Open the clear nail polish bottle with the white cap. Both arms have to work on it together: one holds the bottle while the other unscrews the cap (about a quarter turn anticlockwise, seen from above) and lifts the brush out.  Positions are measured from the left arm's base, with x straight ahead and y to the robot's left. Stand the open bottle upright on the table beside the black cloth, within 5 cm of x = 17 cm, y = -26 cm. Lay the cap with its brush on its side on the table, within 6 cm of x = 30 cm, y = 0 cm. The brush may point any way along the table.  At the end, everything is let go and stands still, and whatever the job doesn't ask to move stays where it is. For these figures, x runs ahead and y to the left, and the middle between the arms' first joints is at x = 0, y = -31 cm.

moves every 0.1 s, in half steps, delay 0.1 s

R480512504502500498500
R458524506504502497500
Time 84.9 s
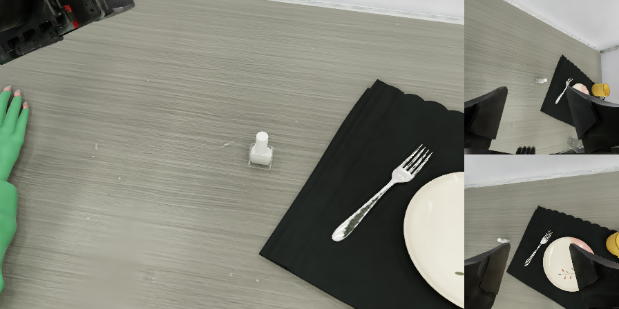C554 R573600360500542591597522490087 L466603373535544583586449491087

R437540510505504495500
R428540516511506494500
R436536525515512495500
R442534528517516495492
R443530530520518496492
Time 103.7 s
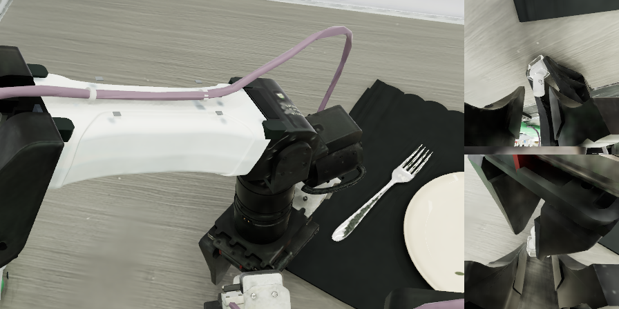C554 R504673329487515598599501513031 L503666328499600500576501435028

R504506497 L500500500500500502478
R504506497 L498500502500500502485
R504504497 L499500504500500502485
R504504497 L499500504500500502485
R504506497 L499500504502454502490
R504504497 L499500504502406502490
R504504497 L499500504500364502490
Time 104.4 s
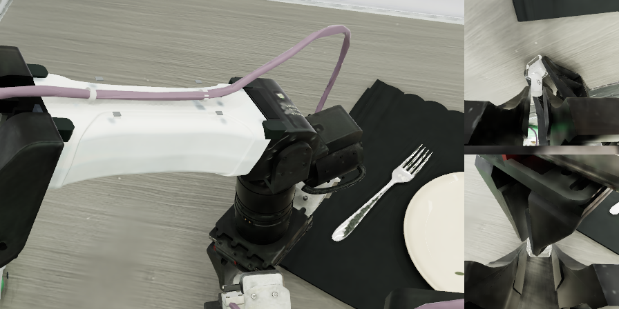C554 R504673329487515598599501513031 L504666327499600500581500441015

R504506497 L498500502498340500490
R504506497 L501500504498330502490
R504504497 L500500502498326502490
R504504497 L500500502498324502490
R504504499 L501502504498324502490
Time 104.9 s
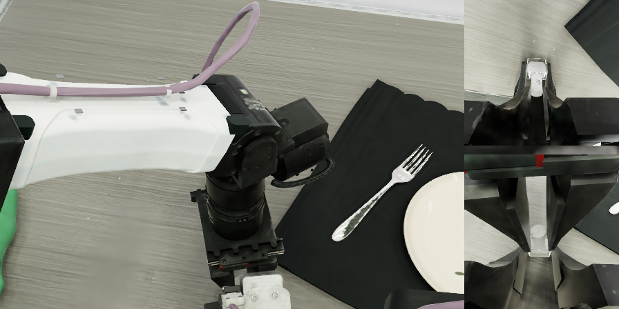C554 R505673329487515598599501513031 L504666326500600500597500526015

R504504499 L501498506498368502490
R502506500 L502496508496412503490
R502504500 L501488506499462504490
R502504500 L501480504498494502490
R502504500 L501466504500522502490
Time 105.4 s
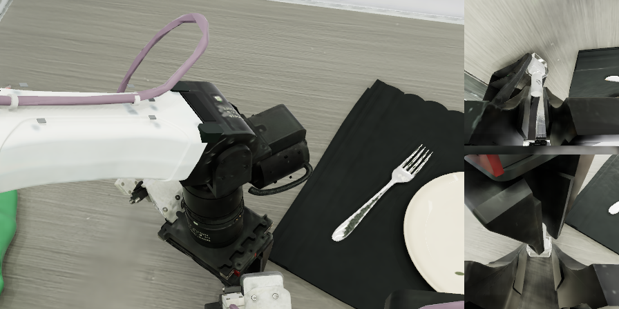C554 R505673329487515598599501513031 L505665327500600499563501578015

R502504500 L501452506500538502490
R502504500 L501442504500552502490
R502504500 L496442503501558504490
R502504500 L487452498499562506490
R502504500 L485460499498562509490
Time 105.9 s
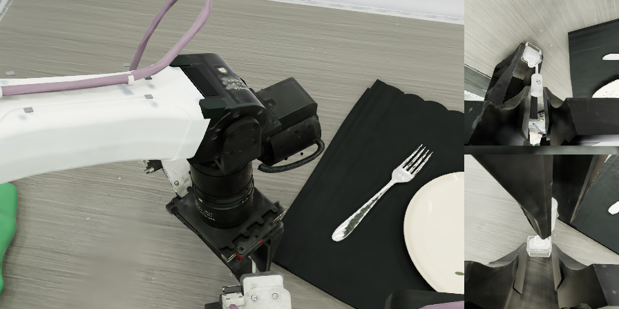C554 R505673329487515598599501513031 L507657327503600501577497564015

R500504500 L483476497498548509490
R500504500 L485488499498532509490
R498504500 L486502501496518509490
R498504500 L490504502498512509490
R498504500 L495504505497508507490
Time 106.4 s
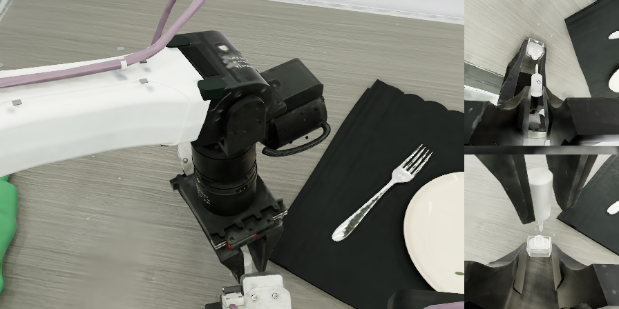C554 R505673329487515598599500513031 L506652326502600501589498546015

R498504500 L497504505497506507490
R498504500 L497504507497504507490
R498504500 L497504507497504507490
R498504500 L497504507497504507490
R498504500 L499504506499504504490
R498504500 L499502506499504504490
L500502508499504504490
L500504508499504504490
L500502508499504504490
L499502506499504504490
L499504506499504504490
L500504508499504504490
L500502508499504504490
L499502506499504504490
L500502508499504504490
L500502508499504504490
L500504508499504504490
L499504506499504504490
L500502508499504504490
L499502506499504504490
L480496531504504507490
L462490554508506511490
L463490550508506511490
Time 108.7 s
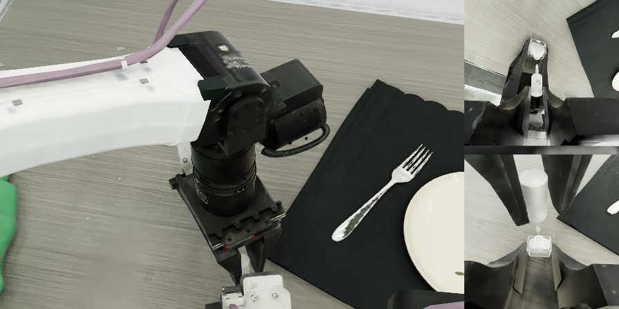C554 R505673329487515598599500513031 L504652327501600500590499545015

R500502498500500500528 L451488563514506511490
R500502498500500500528 L446486566519508513490
R500502500500500500527 L437484574521510514490
R500494502 L426484580526510517490
R500494502 L420488581530510519490
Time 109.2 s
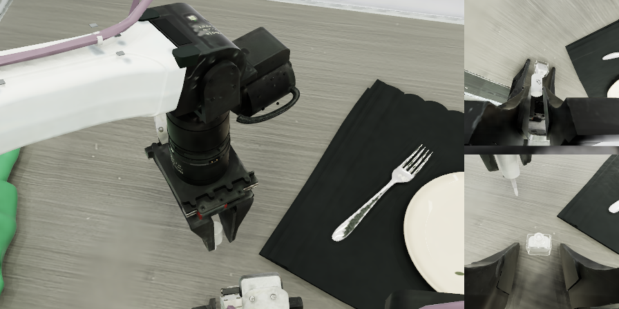C554 R505674329487516598599499513058 L496651337497600507589499545015

R500494502 L419494577531510520490
R500494502 L415502576533510522490
R500494502 L413510578535510524490
R498494500 L421514575535510524490
R501486496 L421516577540510525490
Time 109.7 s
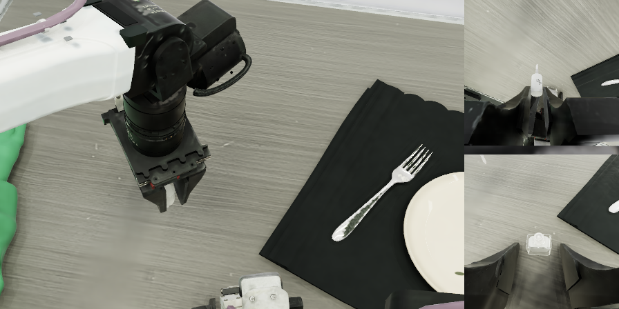C554 R505674329487516598599499513058 L482651349488597523590500543015

R502476489500500502500 L422518579543510524490
R504476489 L436514570539508521490
R507454484498498502500 L436516570543508522490
R512438477496496503500 L437516574547508523490
R520412480491494504500 L432526568552508526490
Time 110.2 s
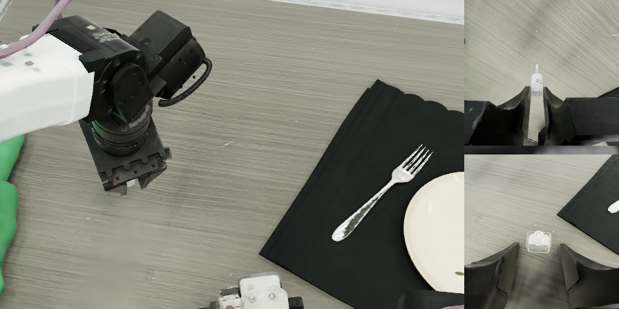C554 R506674327485519597599496516059 L470656357481589542592501540015

R524392485487492509500 L430524569556506528490
R536390495483488507500 L442520568560506527490
R551402500478484504500 L450516567564504526490
R562430506477486496500 L459512563564502526490
R560446506476484494500 L465510558566500524490
